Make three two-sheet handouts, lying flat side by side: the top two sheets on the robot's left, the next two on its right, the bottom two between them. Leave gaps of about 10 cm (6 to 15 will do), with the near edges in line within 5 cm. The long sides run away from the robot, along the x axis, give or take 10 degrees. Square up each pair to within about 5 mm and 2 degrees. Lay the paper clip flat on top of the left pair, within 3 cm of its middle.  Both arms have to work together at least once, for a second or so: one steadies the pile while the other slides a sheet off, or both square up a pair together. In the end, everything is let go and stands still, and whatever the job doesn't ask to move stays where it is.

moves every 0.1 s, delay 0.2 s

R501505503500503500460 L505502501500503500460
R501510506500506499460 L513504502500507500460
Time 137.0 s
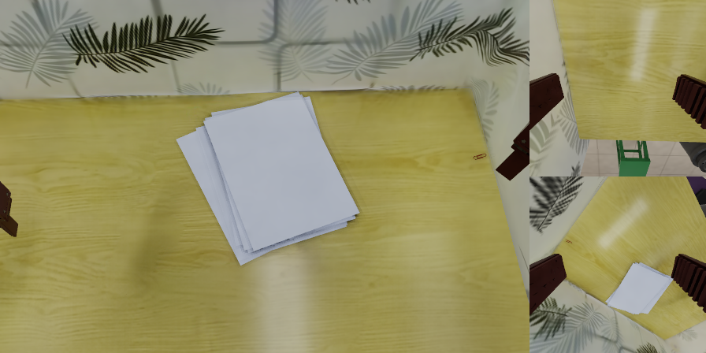C562 R589645336493600499432495427092e557533264 L393689324502600500600498509092e440546283

R500512507499507499463 L515504502500509500465e486490496
R501512507499507499478 L515504502500509500480e480487496
R501511506500507499491 L514503503500508499492
R501511506500509499500 L515504503500510500500
R501512507499511499500 L515504503501513500500e485492498
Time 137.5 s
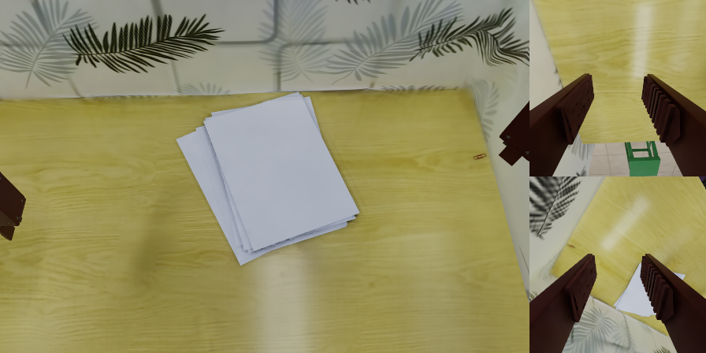C562 R589651340495600500424496436036e555536268 L399691325502600499600498495039e435544282

R501512507499511499500e499504510 L514504502500513500500e479490498
R501511507500511498500e501503508 L514503502500513499500
R501512507500511498500 L515504502500514500500
R501511506500510499500 L515504502500513500500
R502511506500511499500 L515504502500513500500e489497501
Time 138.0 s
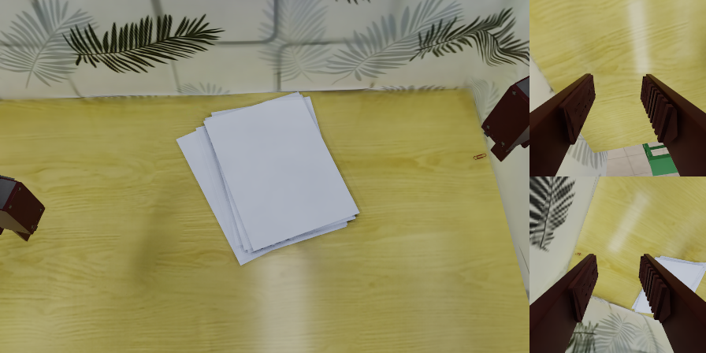C562 R589657344498600500412498453035e552539273 L405694326502600499596498472038e429542282

R502512507500512498500e501504509 L515504502501514500500e486496502
R501511506500511498500e504502508 L514503502501514499500
R500510506500510499500 L513503502500513500500
R501512507500512499500 L514504503500514500500
R501512506500511499500 L514504502500513500500
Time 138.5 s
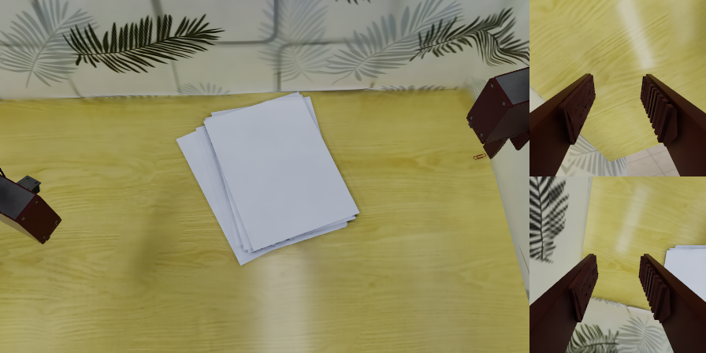C562 R590662347501600500404501472035e551542278 L411696328502600500586499450038e426541283

R502511506500510498500e504502507 L514504501500512500500
R502511507501512498500e506501508 L515504502500514500500e493501504
R501511506501511499500 L514504502500513500500e492501505
R501511506500511499500 L514504502500513500500
R501512507500511498500 L515504501500514500500
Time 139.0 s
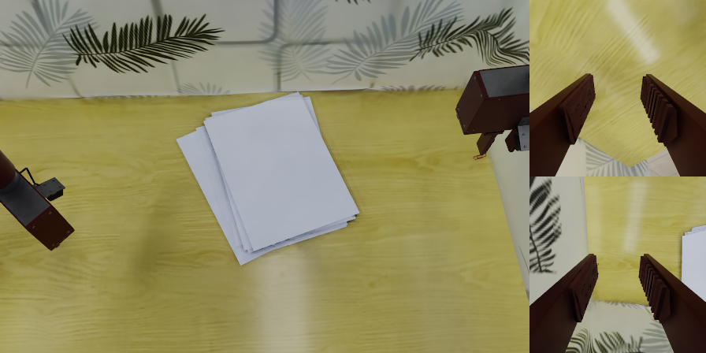C562 R591669351504600501400505493035e550546283 L417698329501600500572499430038e424542285

R501511507501511498500e503504508 L514504501500513500500
R501511506501511499500e507501507 L514504502500513500500
R501512507501511499500 L515504502500514500500
R502512506501511498500 L514504502500513500500
R502511506501511498500 L514504501500513500500e496503505
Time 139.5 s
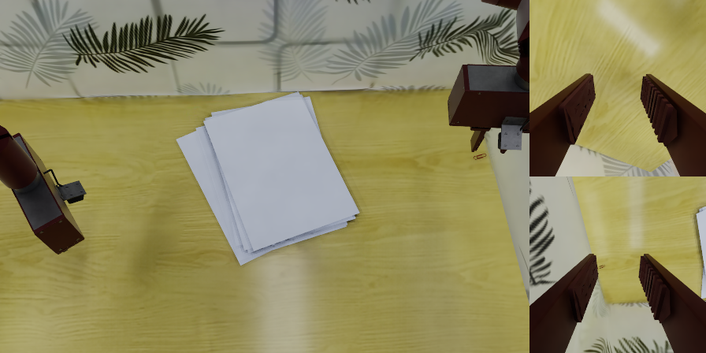C562 R591674355508600501401508514035e548549287 L424700331501600500553499415038e424543288

R502511507501511498500e504504509 L515504501500514500500e496503506
R502511506501510499500e508501508 L514504502500513500500
R501511506501510499500 L514504502500514500500
R501512507501512498500 L515504501500514500500
R501511506501511499500e500507508 L514504501500513500500
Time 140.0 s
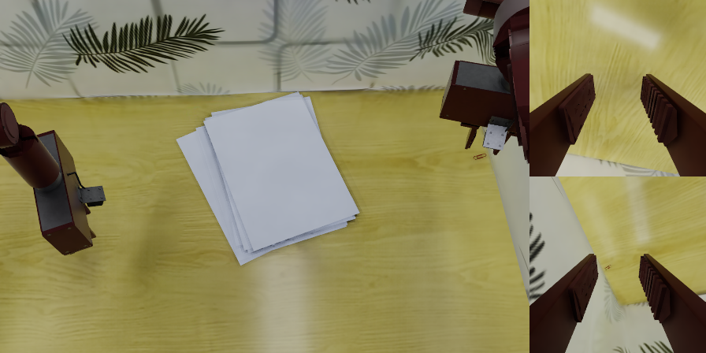C562 R592680358511599501406510532035e547553291 L429702332501600500533499406038e423545290

R502511506502511499500e504504508 L514504502500513500500
R502511507502511498500 L515504501500514500500
R502511506501510498500 L514504501500513500500
R502512506502511499500e501508508 L514504501500513500500
R503512506502512499500e503506508 L515504501500514500500
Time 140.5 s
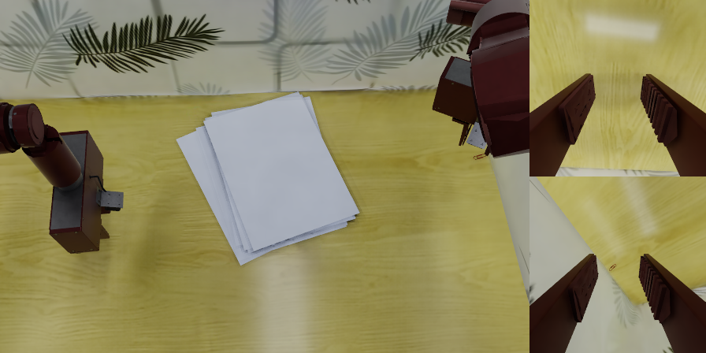C562 R592686363515599502416512553035e545559296 L436705334501600500507500400038e424547293

R503511505501511498500 L515504501500513500500
R503511506502511498500 L514504501500513500500
R503512506502511498500e501508508 L515504501500514500500e499505507
R503511505502510499500e505505508 L514504501500513500500e499505506
R504511505502510499500 L514504501500514500500
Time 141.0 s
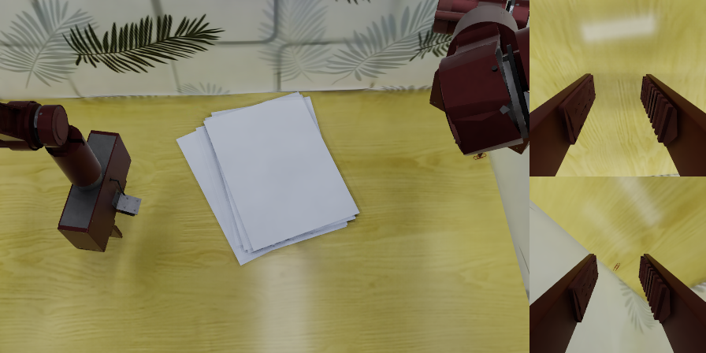C562 R594692366519598502430512570035e543565300 L443707335501600500481500402038e425550295

R505512506502512498500 L515504501500514500500
R504511505502511498500 L514504501500513500500
R505511505503510499500e502507507 L514504501500513500500
R506512505503511499500e503508508 L515504501500514500500
R505511504502511499500 L514504501500513500500
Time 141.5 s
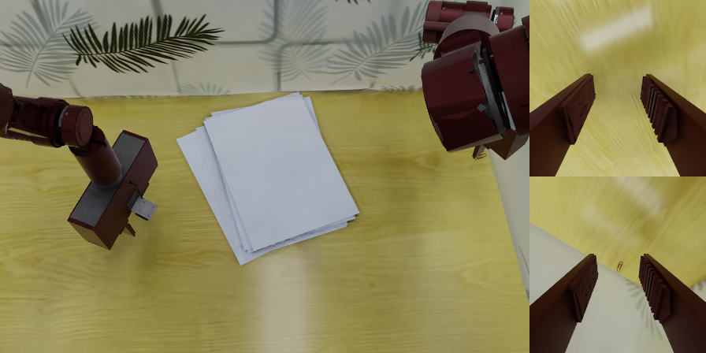C562 R595698369522598503445510583035e543570304 L449709337501600500459501409038e426553298

R506510504502511498500 L514504500500513500500
R507511504503511498500 L515504500500514500500
R507510503503510499500 L514504501499513500500
R508510503502511499500 L514504501499513501500
R509511503503511498500 L515504500500514500500
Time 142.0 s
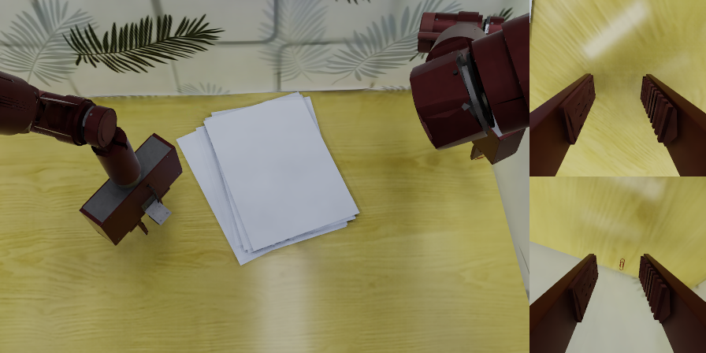C562 R598704372525597503463506593035e543575308 L455711338501600500438500422038e427556301

R508510502503510498500 L514503500500513500500e501506505
R508510502503510498500 L514504501500513500500
R509510503503511499500 L514504501500514500500
R509509502503510499500 L514504500500513500500
R506505501501506499500 L509502499500507500500
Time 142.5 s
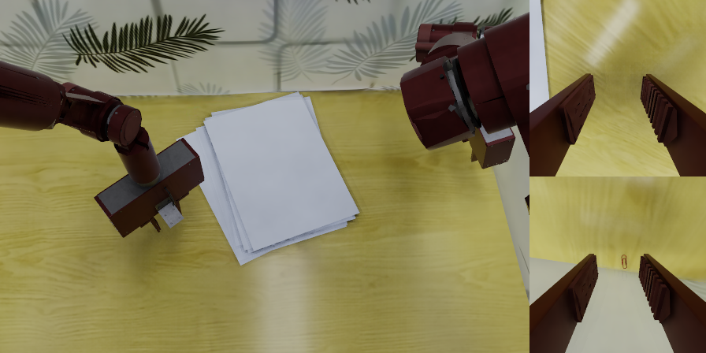C562 R602709374528596504483501599035e543580311 L461714340500600500420500440038e429559304

R505505501 L508502499500506500500
R506506501 L510503500500509500500
R507507501 L511503500500510500500
R506506501 L510502500500509500500
R504504500 L508501499500506500500
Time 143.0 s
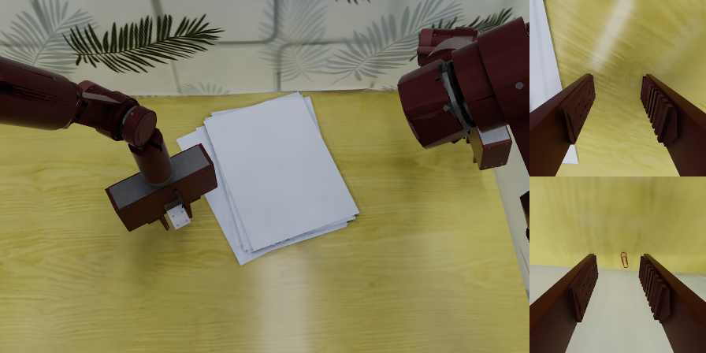C562 R605712375529596503488500599035e544583313 L465715341500600500412500453038e430562305

R504504500 L507502499500504500500
R504505501 L507503499499504500500
R504505501 L507503499499504500500
R504504500 L507503499500503500500
R504503500 L507502499500503500500
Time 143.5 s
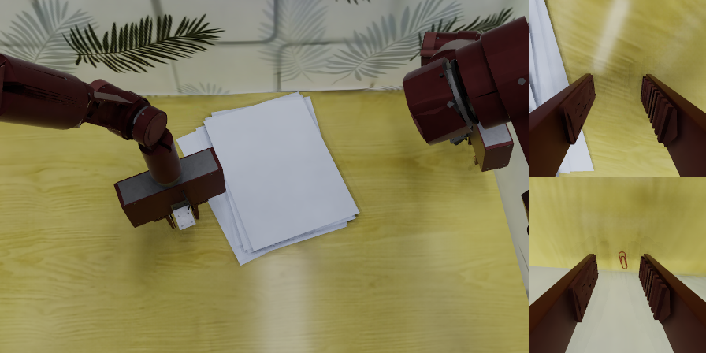C562 R606715376529596503488500599035e545585315 L468717341500600500408500460038e431564307

R504503500 L506501499500503500500
R503503500 L506502499500503500500
R503503500 L506502499
R503502500 L505501499500502500500
R502501500 L504500499
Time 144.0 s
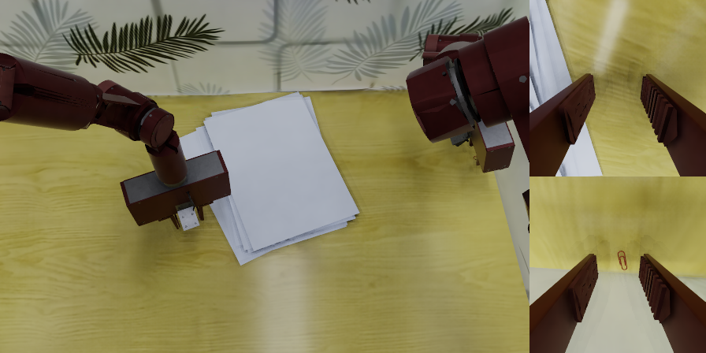C562 R608717376529596503488500599035e546586316 L469718342500600500407500464038e432565308

R502501500 L504501499
R502502500 L503501498
R502502499 L503502498
R502502499 L503502499
R502502500 L503501499
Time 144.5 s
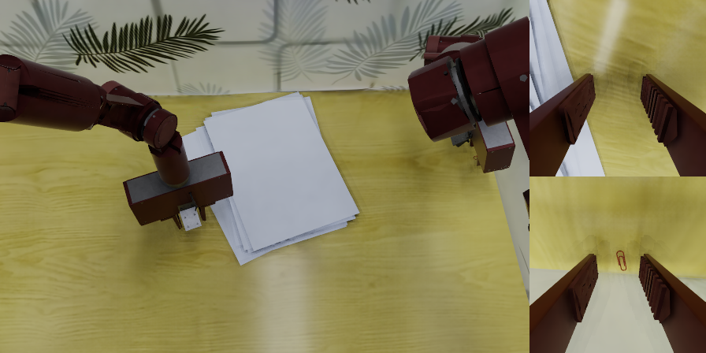C562 R608718377529596503488500599035e547587317 L470719342500600500406500465038e432566308

R502502499 L503501498
R502502499 L503502498
R502502500 L503502498
R502502500 L503501499
R502502500 L503501499
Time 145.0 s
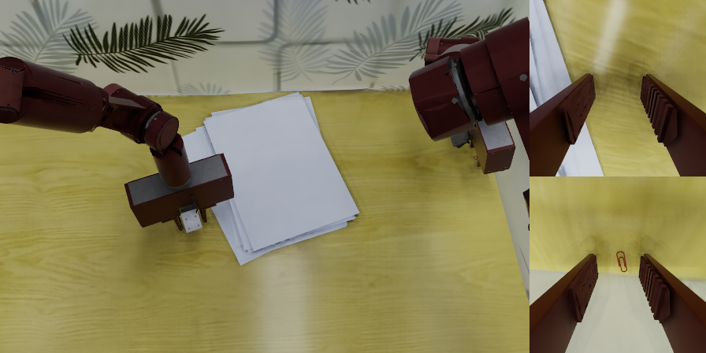C562 R609719377529596503488501599035e547588317 L470720342500600500406500465038e433567308

R501501499 L503501498
L503501498
L503500499
L503499498
L503499499
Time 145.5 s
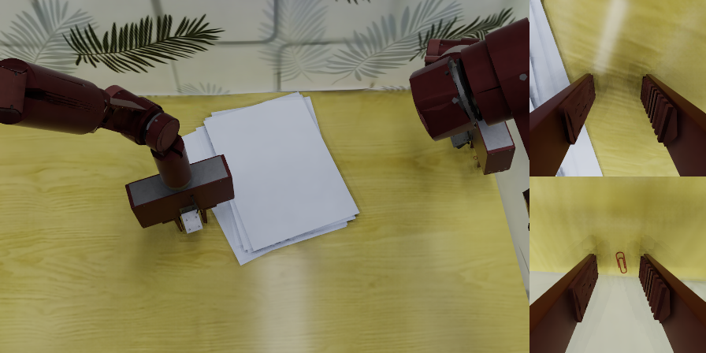C562 R609719377529596503488500599035e548588318 L471721342500600500406500466038e433568309

L503499499
L502500499
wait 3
R501501500501500500492
R502501501501500500492
R502501501 L500501500
R502501500
R502501500
R502501501 L500501500
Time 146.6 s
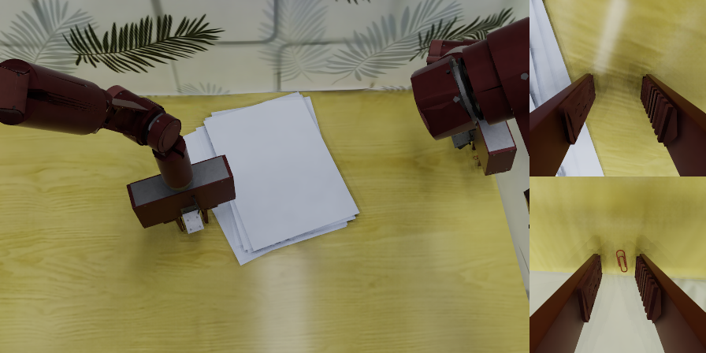C562 R610720377529596503489500599028e548588318 L471721342500600500406500466038e433568309

R502501501
R502501500 L500501500
R501501500 L500502500
R501502500 L500502500
R501502500 L500502500
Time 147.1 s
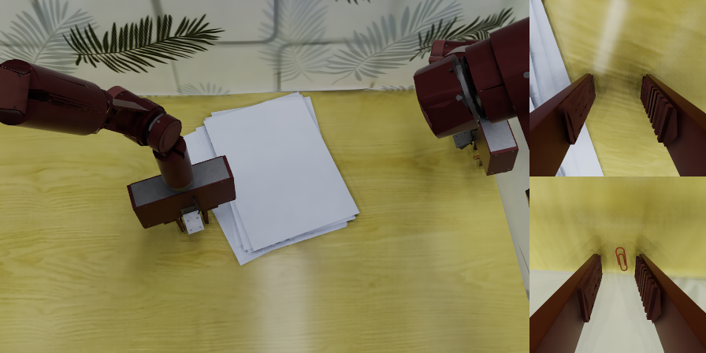C562 R611720377529596504489500599028e549588318 L471721341500600500406500466038e433568309

R500502500 L500502500
R500502501 L500502500
R500502500 L500502500
R500502500 L500502500
L500502500
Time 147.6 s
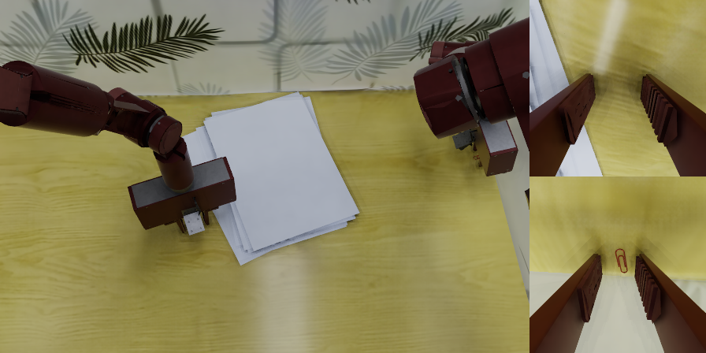C562 R611721377529596504488500599028e549589319 L471722341500600500406500466038e433569309

R500502500 L500502500
L500502500
R500502500 L500502500
R500502500 L500502500
R500500500 L500500500
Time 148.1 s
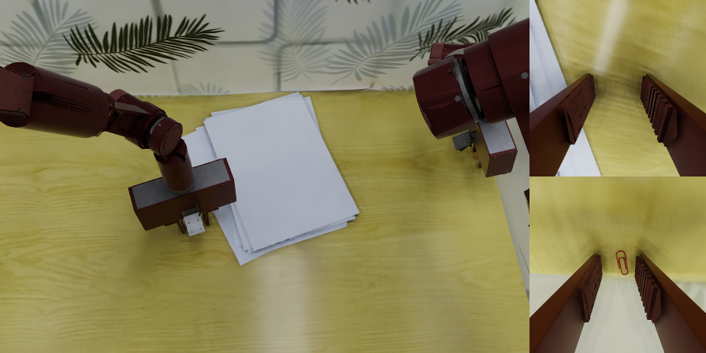C562 R611722377529596503488500599028e549589319 L471723341500600500406500466038e434569309

L500500500
R500500500
R499499499 L500499500
R499498499
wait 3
L500500500
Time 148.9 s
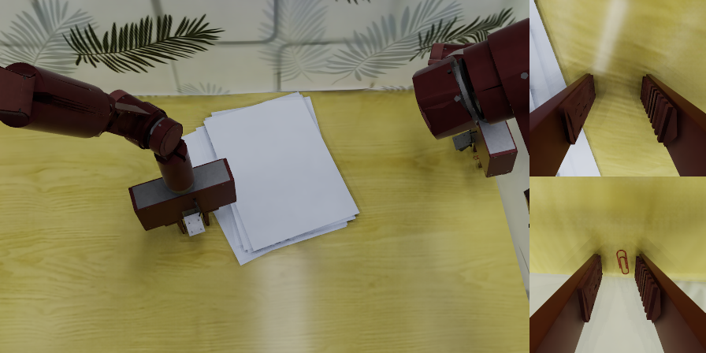C562 R611722377529596504489500599028e549589319 L471723341500600500406500466037e434569309

L500501500
L500502500
L500502500
L500500500
hold
hold
L500499500
L500498499
hold
hold
R500501500 L500501501
R500502500 L500502500
R500502500 L500502499
hold
hold
hold
hold
hold
hold
R500501500
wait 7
R500501500500500500495
R500501500500500500495
R500500500500500500494
R500500500500500500494
R499500501500500500494
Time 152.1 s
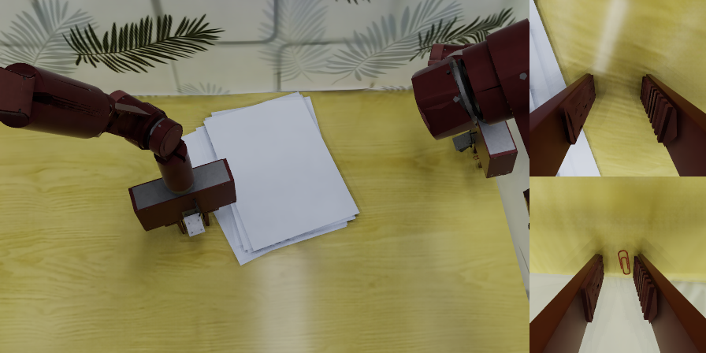C562 R611722376529595503488500599022e549589319 L471723341500600500406500466037e434569309

R499499500500500500494
R500500500500500500494
R500500500500500500494
R500500500500500500495
R500500500500500500495
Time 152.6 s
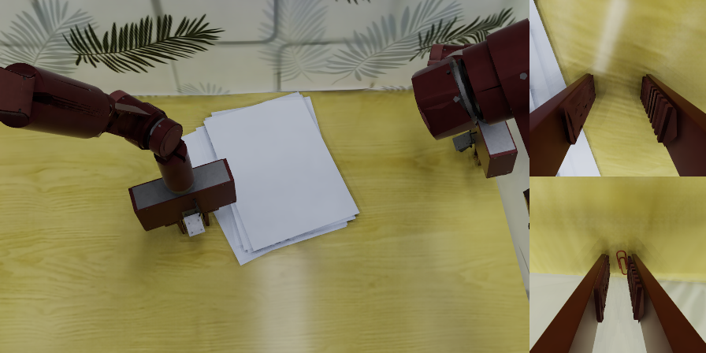C562 R611722376530595503488500599012e549589319 L471723341500600500406500466037e434569309

R500500500500500500495
R500500500500500500495
R500500500500500500495
R500500500500500500495
R500500500500500500507
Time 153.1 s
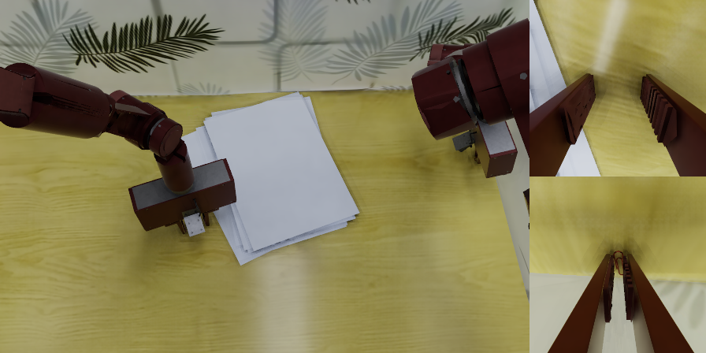C562 R611722376529595503488500599007e549589319 L471723341500600500406500466037e434569309

hold
hold
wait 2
R498494500 L500499500
R496488500 L500497500
R497491500 L500498501
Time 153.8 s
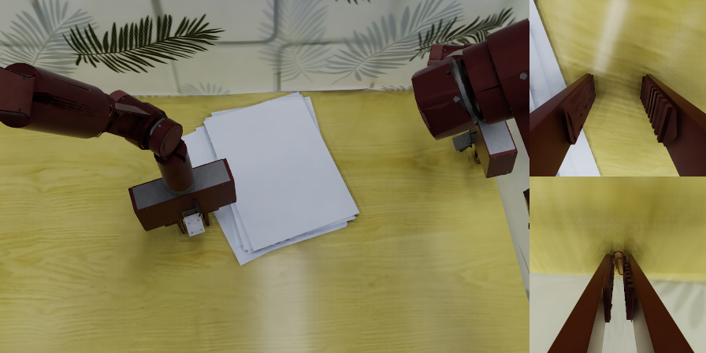C562 R611721376529595503488500599007e548589318 L471723341500600500406500466037e434569309

R494494500 L500498500
R490492500 L500497500
R489490500 L500496501
R489491499 L499496500
R493494499 L499497500
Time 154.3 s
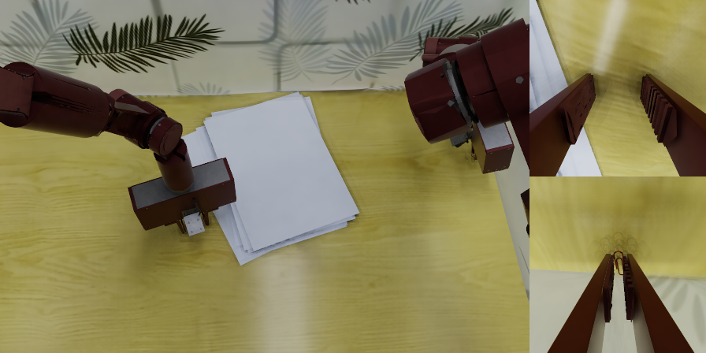C562 R607717376530595504488500599007e546586316 L471722341500600500406500466037e434568309

R492496500499496501500 L500498500
R488497500497492502500 L500497501
R486496500497490502500 L500496500
R489497500498492501500 L500497500
R489498500497491501500 L501497501
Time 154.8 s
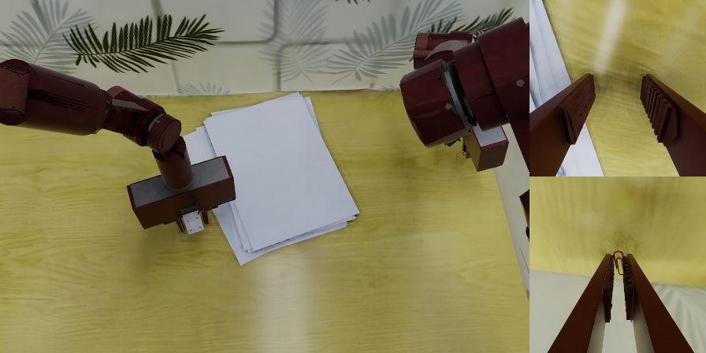C562 R601714376527596503478503598007e544584314 L471720341500600500406500466037e433567308

R487499499496487502500 L501497501
R489500500497488502500 L500497500
R489500500497488502500 L501497500
R487500499496487502500 L502497501
R488499500496489502500e497500498 L501498501
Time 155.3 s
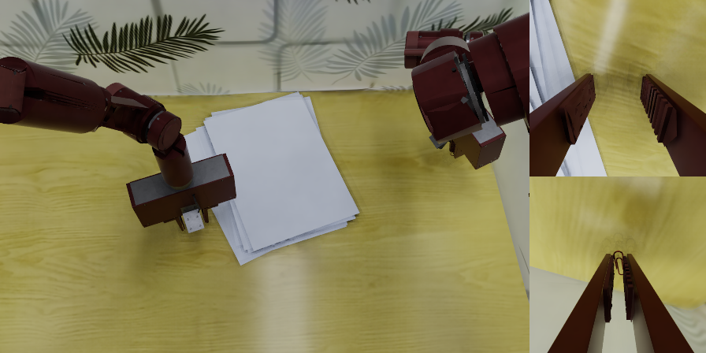C562 R595714375524597503458508590007e545580313 L471719341500600500406500466037e433566308

R488500500497488502500e496501498 L502498501
R487500500497486502500 L502498501
R489500500497489502500 L502498501
R489500500497489502500 L503498501
R487500500497486502500 L503498501
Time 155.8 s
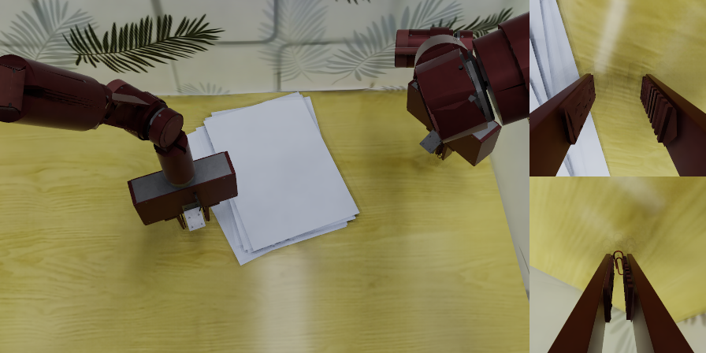C562 R589714375520598501438512578007e546579312 L472718342500600500406500466037e433566307

R488500500497488502500e496500497 L502499501
R488500500497488502500e495501497 L503499501
R487500500498486502500 L503499501
R488500499498488502500 L503500501
R489499500498488502500 L503500501
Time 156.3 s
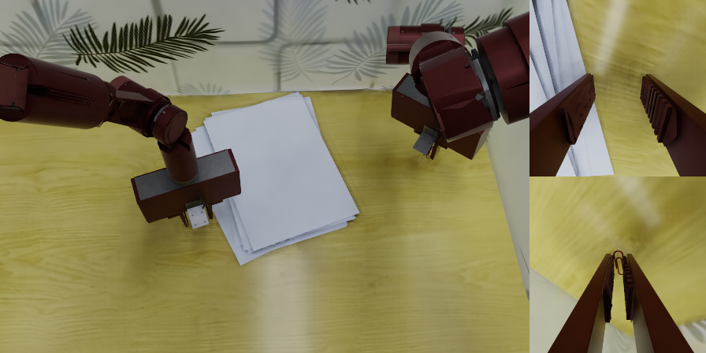C562 R582714374517599500420513559007e546578312 L474717342500600500406500466037e434566307

R487500500497486503500 L503500501
R488500500498489502500e496501498 L503500501
R488500500498488502500e493502497 L503500501
R487500499498486502500 L503500501
R489500500498489502500 L503500501
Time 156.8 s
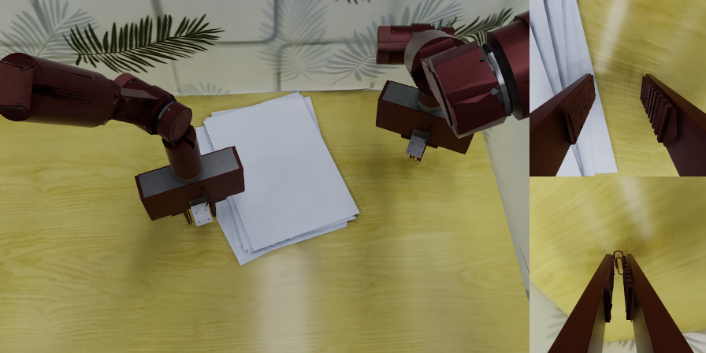C562 R575714374513599499408512538007e548576311 L475716343500600500406500466037e435566307

R488500500498488503500 L503500501
R487500500498486503500 L503500501
R488500499499489502500e495501498 L503500501
R489500499499488502500e493502497 L503501500
R487500500499486503500 L503501501
